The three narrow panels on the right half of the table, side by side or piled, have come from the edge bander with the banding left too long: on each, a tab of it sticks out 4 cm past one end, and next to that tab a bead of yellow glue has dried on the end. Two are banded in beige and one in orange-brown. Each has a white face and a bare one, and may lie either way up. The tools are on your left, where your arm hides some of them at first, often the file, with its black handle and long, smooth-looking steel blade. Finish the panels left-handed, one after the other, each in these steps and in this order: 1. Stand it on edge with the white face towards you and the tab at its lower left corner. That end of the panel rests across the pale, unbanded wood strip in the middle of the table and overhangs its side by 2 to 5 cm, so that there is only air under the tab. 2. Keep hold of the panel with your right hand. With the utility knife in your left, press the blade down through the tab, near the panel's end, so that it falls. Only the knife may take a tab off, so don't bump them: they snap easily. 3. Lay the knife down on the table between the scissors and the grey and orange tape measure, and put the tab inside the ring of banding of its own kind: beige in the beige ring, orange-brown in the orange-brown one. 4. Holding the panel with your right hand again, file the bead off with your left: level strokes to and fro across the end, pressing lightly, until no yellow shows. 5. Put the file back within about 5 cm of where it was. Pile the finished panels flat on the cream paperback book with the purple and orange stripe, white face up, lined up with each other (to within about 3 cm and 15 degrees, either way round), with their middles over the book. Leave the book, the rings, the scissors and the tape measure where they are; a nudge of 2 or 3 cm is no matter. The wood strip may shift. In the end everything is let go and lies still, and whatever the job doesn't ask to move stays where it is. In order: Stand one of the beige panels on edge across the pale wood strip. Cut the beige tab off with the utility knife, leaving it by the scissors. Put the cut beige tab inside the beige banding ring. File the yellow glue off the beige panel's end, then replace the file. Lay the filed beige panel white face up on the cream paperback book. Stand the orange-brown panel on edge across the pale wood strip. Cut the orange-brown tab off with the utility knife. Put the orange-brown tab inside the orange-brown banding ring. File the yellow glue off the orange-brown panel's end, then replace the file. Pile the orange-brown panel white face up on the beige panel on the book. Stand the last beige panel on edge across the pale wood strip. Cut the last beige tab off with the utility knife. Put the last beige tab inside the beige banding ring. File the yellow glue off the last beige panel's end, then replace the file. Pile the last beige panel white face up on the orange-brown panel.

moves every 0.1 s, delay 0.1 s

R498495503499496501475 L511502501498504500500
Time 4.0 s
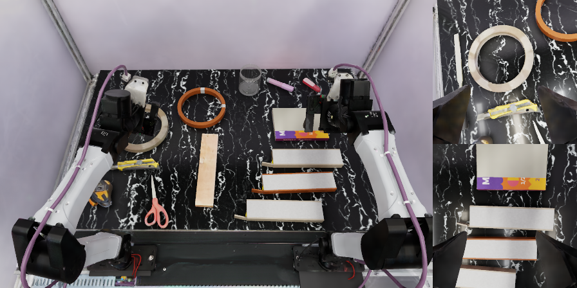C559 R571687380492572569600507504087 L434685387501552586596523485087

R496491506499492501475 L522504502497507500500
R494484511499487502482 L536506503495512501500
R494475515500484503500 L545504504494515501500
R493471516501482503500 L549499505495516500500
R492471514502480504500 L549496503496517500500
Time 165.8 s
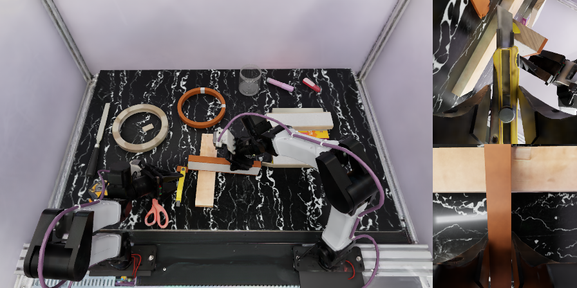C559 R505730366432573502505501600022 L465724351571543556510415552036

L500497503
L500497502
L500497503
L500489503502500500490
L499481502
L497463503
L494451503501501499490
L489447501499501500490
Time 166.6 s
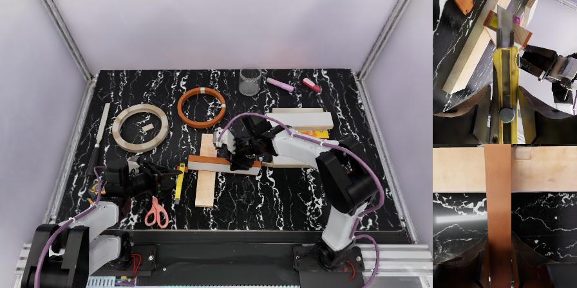C559 R505730366432573502505501600022 L464716353570540559510412547036

L486451496495502501490
L487477491495503507490
L490498489497504512490
L492518488501505518490
L490525492504504522490
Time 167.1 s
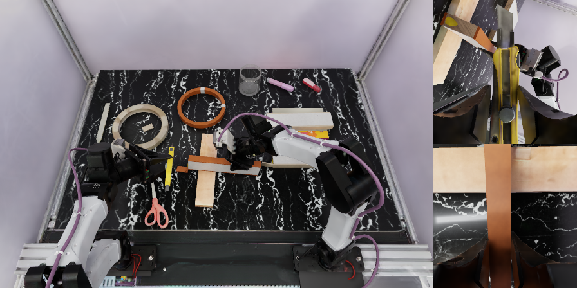C559 R505730366432573502505501600022 L459700355567541562516411542036

L486523498508502525490
L484520501511502526490
L483518501511503527490
L482518501511504528490
L481518500510504529490
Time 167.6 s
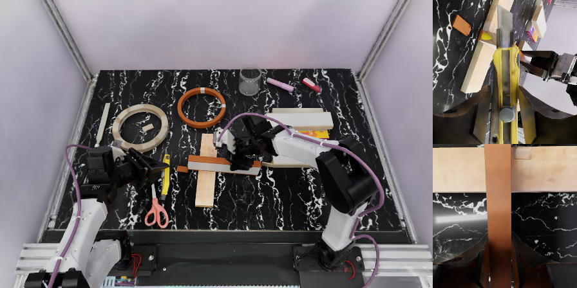C559 R505730366432573502505501600022 L453708353555553565541415534036

L480517500510505529490
L478515500509505529490
L477514500508505529490
L476514499507506529490
L476513499506506530490
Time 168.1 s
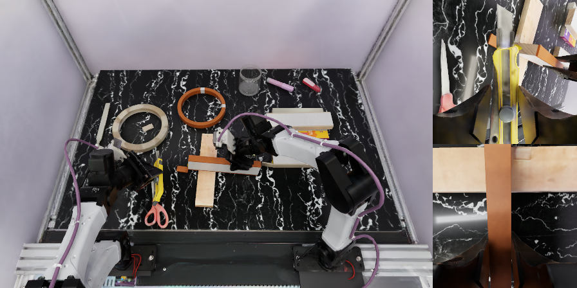C559 R505730366432573502505501600022 L446715352540561568568430523036

L474512498506507530490
L473511498505507530490
L472510497504507530490
L471510497503508530490
L471509496502508530490
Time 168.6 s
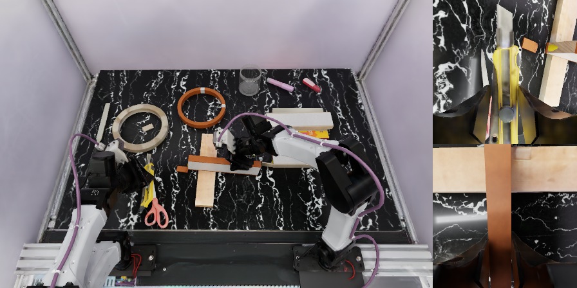C559 R505730366432573502505501600022 L438720351524568569589456513036

L471509495502508530490
L471508494501508530490
L471509493500508530490
L476520494499506524490
L481529494498505518490
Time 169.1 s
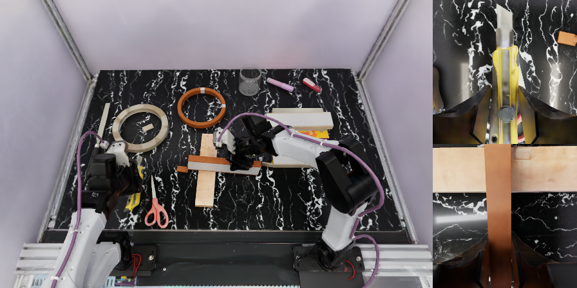C559 R505730366432573502505501600022 L429722349508571570599486503036

L487535495497503513490
L492530499499502508490
L495520504502501505490
L497515507503500503490
L498513506503500502490
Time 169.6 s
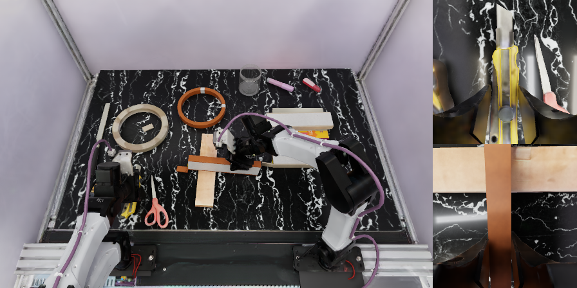C559 R505730366432573502505501600022 L425732346503574568600498498036

L499512506502500502490
L498511504
L498511504
L498511503
L499510503
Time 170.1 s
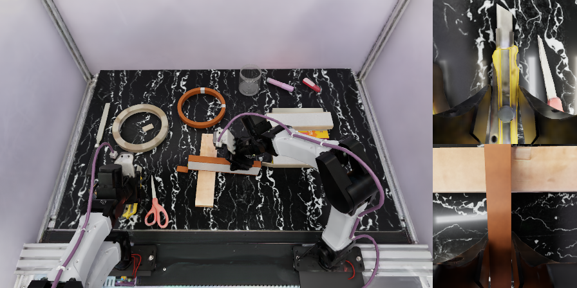C559 R505730366432573502505501600022 L425735347502573568600498498036

L499508503
L499505503
L498504502
L498504501
L498504500
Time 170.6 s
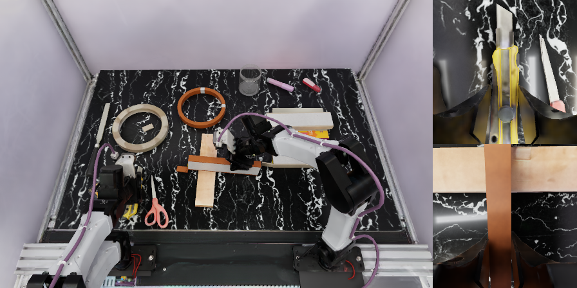C559 R505730366432573502505501600022 L425737348502573568600499498036

L499503500
L499502500
hold
hold
hold
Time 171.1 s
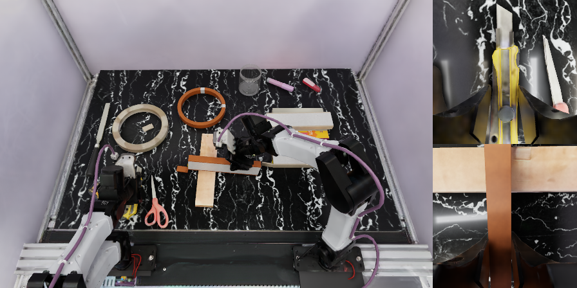C559 R505730366432573502505501600022 L425738348501573568600500499036

hold
L501501499500500500521
L500501499500500500521
L500501499500500500520
hold
L500502498
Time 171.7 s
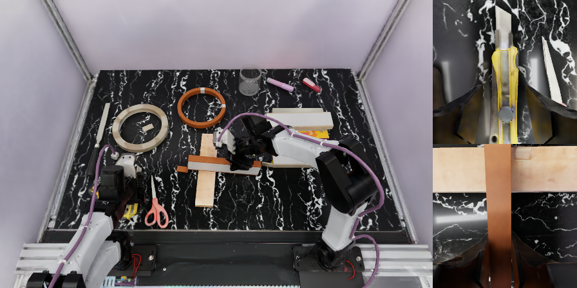C559 R505730366432573502505501600022 L425738348501572569600500499056

L500501498
hold
L500499499
L500497499
L500481498
L500465498
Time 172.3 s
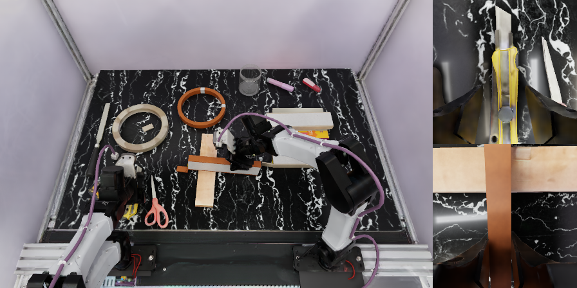C559 R505730366432573502505501600022 L425738348501572569600500499056

L501447500
L501437501498501500500
L505456496493508502500
L509475493489514503500
L513494492486520504500
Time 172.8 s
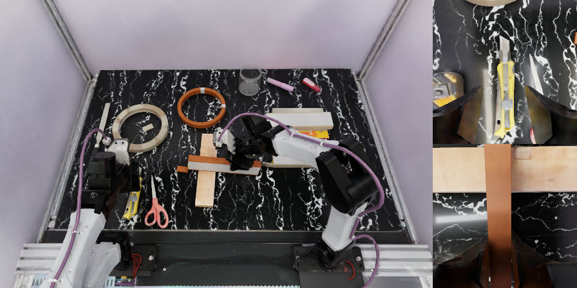C559 R505730366432573502505501600022 L425718351501569573600501497056

L517501493486525504500
L520498498489528503500
L522494502492530502500
L523492504494531501500
L524492506494531500500
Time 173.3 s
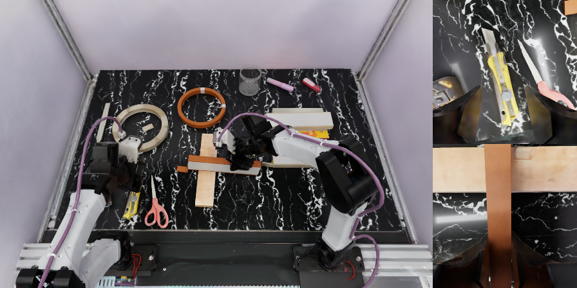C559 R505730366432573502505501600022 L429719351514580558596505471056

L525493505495531499489
L526493506495532498489
L526493506496532497492
L526492507497532496500
L527493506497532494500
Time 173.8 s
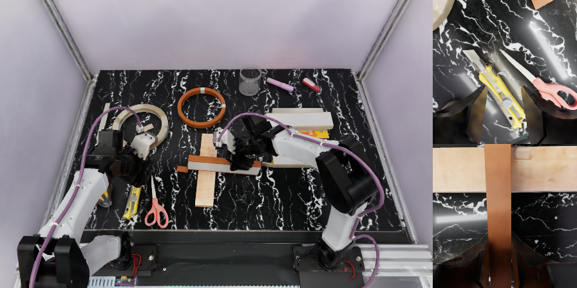C559 R505730366432573502505501600022 L435719354530584545581503441045

L528493506498532493500
L530493506498532492500
L531494507499532491500
L532494507500532489500
L532494507500531488500
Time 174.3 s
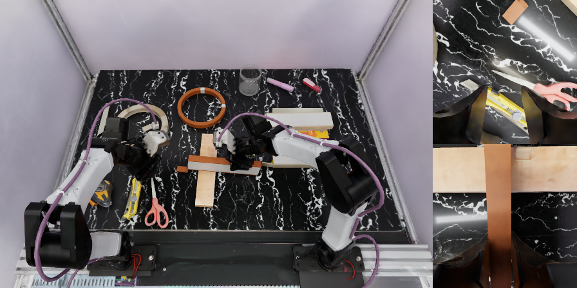C559 R505730366432573502505501600022 L442720359546583530556499417045

L532494507501531486500
L533493507501530485500
L534493508502530484500
L535493507502529483500
L529491503501522485500
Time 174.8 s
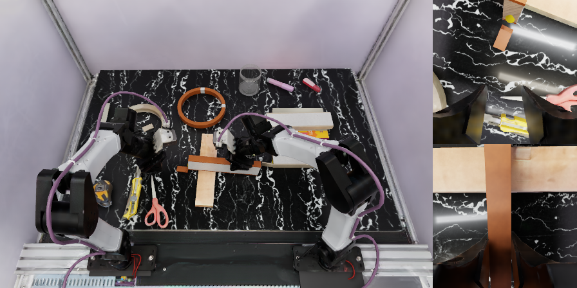C559 R505730366432573502505501600022 L450721365561577515526498403045

L526494500501518486500
L523495498500514486500
L523497498500513487500
L520497499499511488500
L517496499499508490500
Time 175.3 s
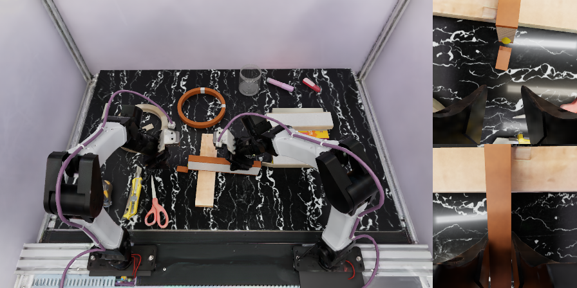C559 R505730366432573502505501600022 L456724367570571505507500400045

L515495499499505491500
L514497499498504492500
L514499498498503493500
L513502497497503493500
L512500496497502493500
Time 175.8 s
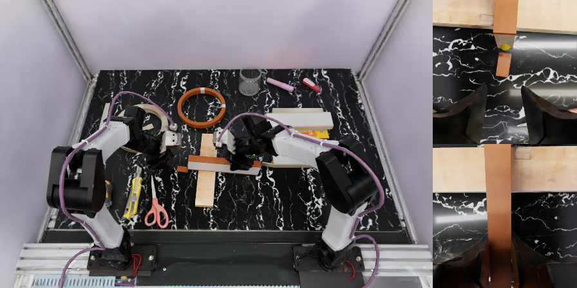C559 R505730366432573502505501600022 L458725368572569503503501400045

L510498494496502493500
L509498492495501494500
L509498491495501494500
L509498491495501494500
L509498490494501494500
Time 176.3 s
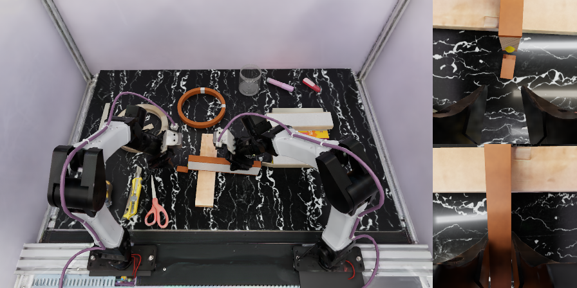C559 R505730366432573502505501600022 L458726369573569504502503400045

L508498491494501495500
L505499492495501496500
L503499494496501497500
L501498496
L500499498
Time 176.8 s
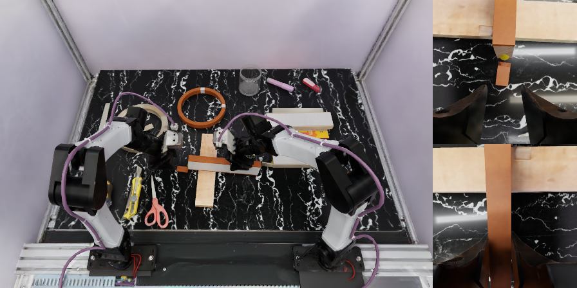C559 R505730366432573502505501600022 L461725367576565500501499400045

hold
L499499502
L499499503
L499498503
L499498503
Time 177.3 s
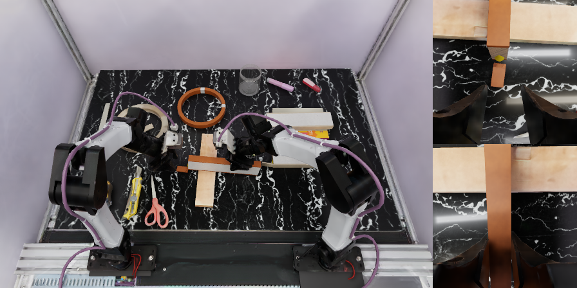C559 R505730366432573502505501600022 L461726366577564499501497400045

L500498503
L500498503
L500499503
L499499502
hold
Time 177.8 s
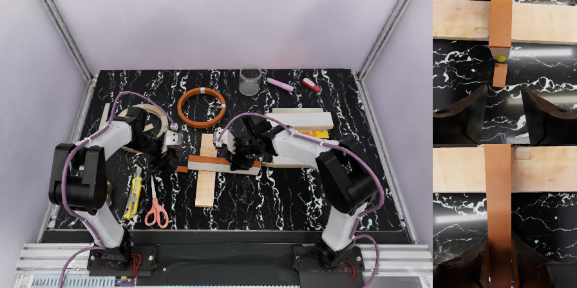C559 R505730366432573502505501600022 L461725367577564499500498400045

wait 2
L501510502501503501500
L502519504501507501500
L503524506500509501500
L502525506501510501500
L502515503502508500500
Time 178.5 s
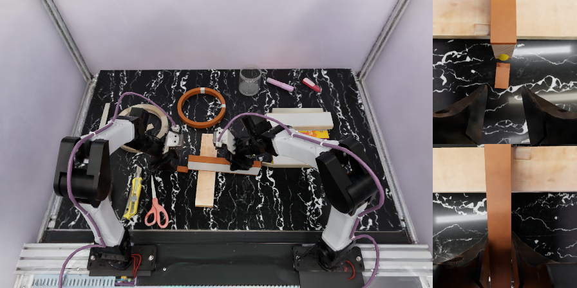C559 R505730366432573502505501600022 L461730368576565495496497400045

L501506500502505500500
L501501498501503500500
hold
L501502498
L501505497
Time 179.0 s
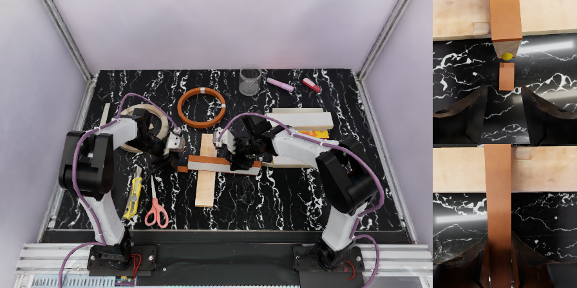C559 R505730366432573502505501600022 L461733369576565492490500400045

L502509497
L503512497
L503514498
L503515498
L502513497
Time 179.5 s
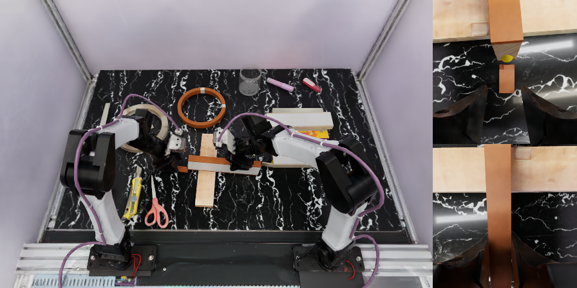C559 R505730366432573502505501600022 L462734370576565491489500401045

L501514495
L501514495
L501515494
L501513494
L501511494
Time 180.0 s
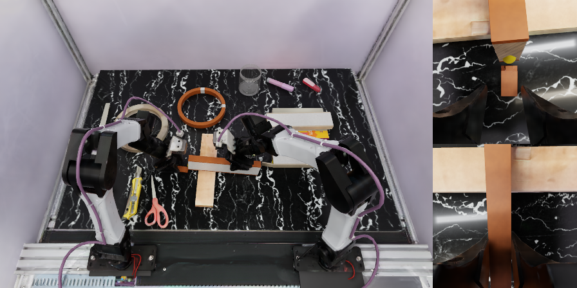C559 R505730366432573502505501600022 L463737370576565492488501401045

L500508495
L500508494497498500500
L500508493497498501500
L499508493497498501500
L500506494497499501500
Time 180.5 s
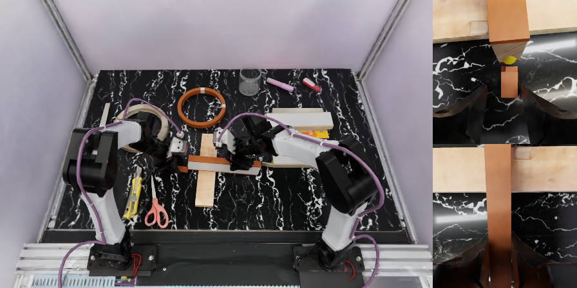C559 R505730366432573502505501600022 L463738370576564492489501401045

L499504497
L499504498499500501460
L499504498499500501460
L498504498499500501467
L498504498499500502480
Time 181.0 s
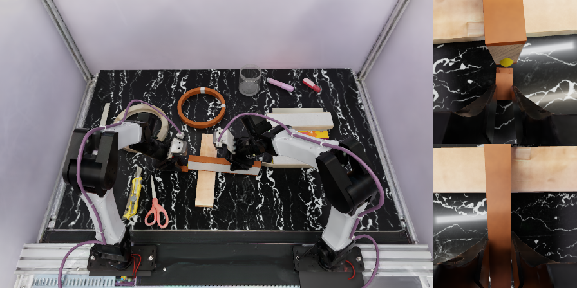C559 R505730366432573502505501600022 L464738369577564492489500401020

L498503498499500502481
L498503498499500502480
L498503498
L498503498
L498503499
L498503498
L498503499
L498503499
L498503499
L498503498
L498503499
L498503498
L498503498
L498503499
L498503498
L496492499
L495481499
L492460499
L489439501
L492422512503498500490
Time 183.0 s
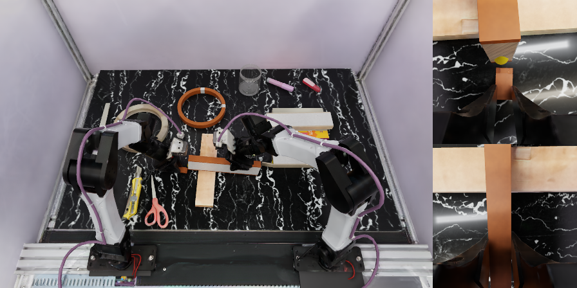C559 R505730366432573502505501600022 L463737367575565489490495401020

L495430514506499498490
L496432517504497498490
L499449523501495500490
L502455535501492501490
L503466538501491501490
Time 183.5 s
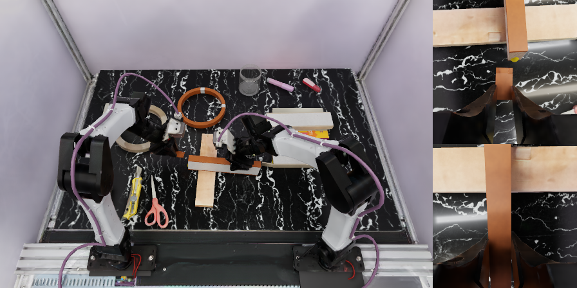C559 R505730366432573502505501600022 L462718375573567493492499400020

L505484537499489501490
L506493539499488501490
L508496544501488501490
L511497550504488500490
L513498554506487499490
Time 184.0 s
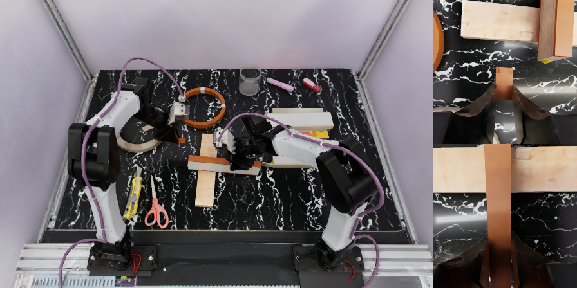C559 R505730366432573502505501600022 L462719387570571498504493400020

L513498554507487499490
L514493557508486498490
L515488561508486497490
L516483562509485497490
L518480562509485496490
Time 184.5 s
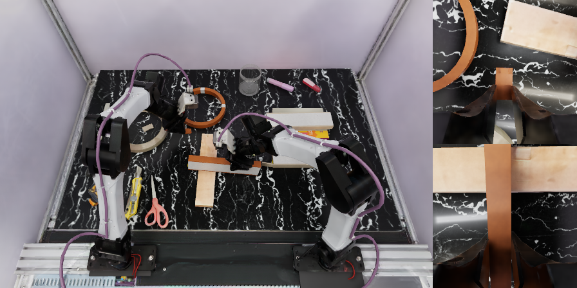C559 R505730366432573502505501600022 L466726403567574508519492402020

L519479560509484495490
L520477559509484495490
L521477559509483493490
L521476560509482492490
L521476557509483492490
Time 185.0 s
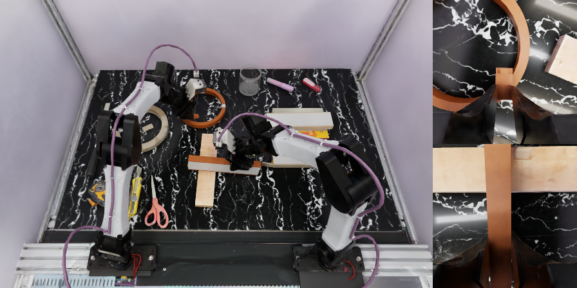C559 R505730366432573502505501600022 L472729420565573521537494407020

L518484549509486492490
L514491540509489493490
L510489529509492494490
L506490524509495495490
L505490520509498495490
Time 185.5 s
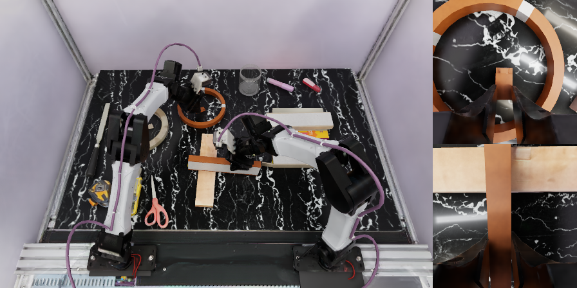C559 R505730366432573502505501600022 L477734431563571532550494414020

L504494516509499496490
L504497514508500496490
L503496513507500496490
L504492514508501496490
L503491513508501497490
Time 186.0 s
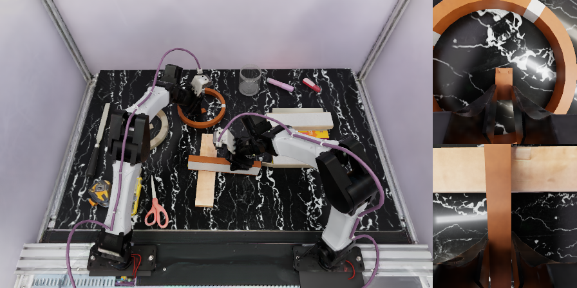C559 R505730366432573502505501600022 L477738433563570534552495415020

L503494511506501497490
L502497509505501497490
L502498508504501497490
L502498507504501498490
L501498505503501498490
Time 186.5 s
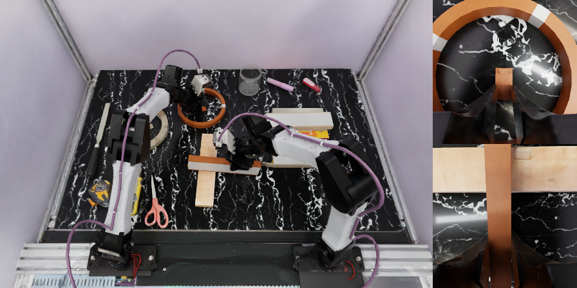C559 R505730366432573502505501600022 L478738434564568537552498415020

L501498504502501498490
L501498504
L501498503
L501498503
L501498503
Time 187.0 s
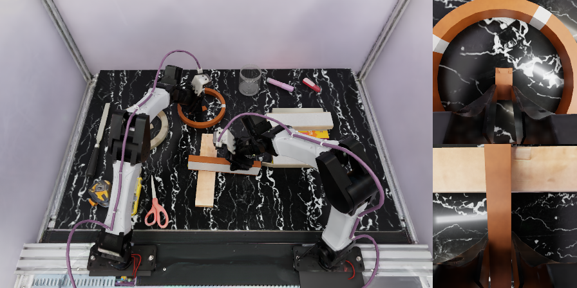C559 R505730366432573502505501600022 L478738435564567538552498414020

L501498502
L501498501
L501498500
L501498500
L500498500
L500498500
L500498500
L500498500
L500498500
L500498500500500500518
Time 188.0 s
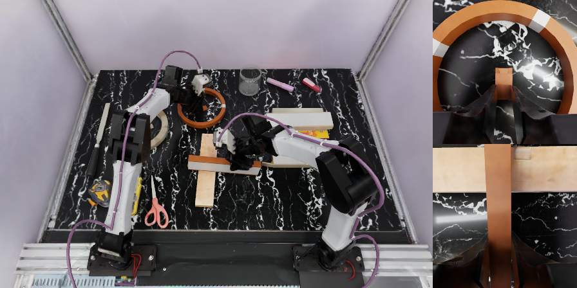C559 R505730366432573502505501600022 L479738435565566537551498414020

L500498500500500500518
L500498500500500500516
L499498501
L499498501
L499498501
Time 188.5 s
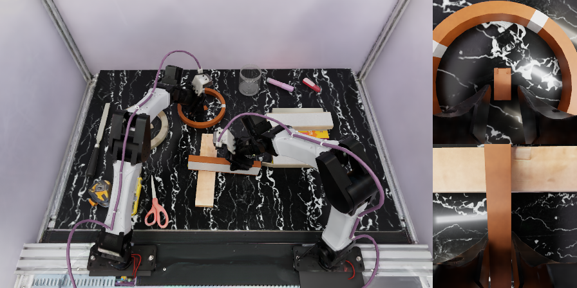C559 R505730366432573502505501600022 L479738435566566537550497414037

L499498501
L499494501
L499491501
L499470501
L499450503
L500439504503499500500
L500437504504499500500
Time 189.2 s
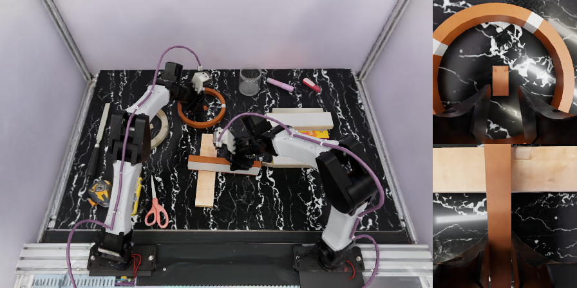C559 R505730366432573502505501600022 L479733435565567535551496414037

L499450500
L498458498
L485465499502496502500
L471470500502492503500
L458473501502488505500
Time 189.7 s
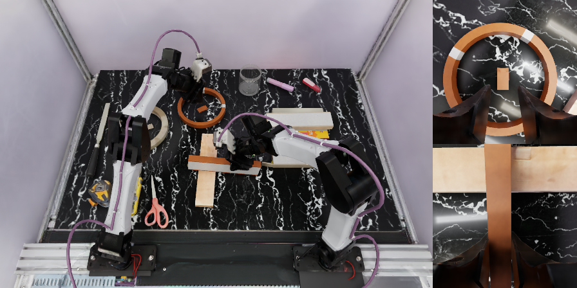C559 R505730366432573502505501600022 L478722435564568535551496414037

L447470503504485506500
L442466503505483506500
L455465504506486504500
L459466502507487504500
L459469500507487505500
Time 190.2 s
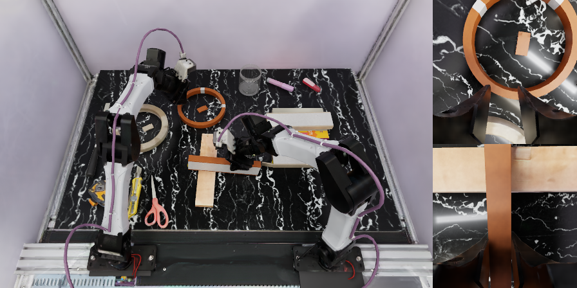C559 R505730366432573502505501600022 L461721434553574541564497423037

L453472497506485506500
L460469502508487504500
L458467503509486505507
L457468501509486505507
L453470496508484506506
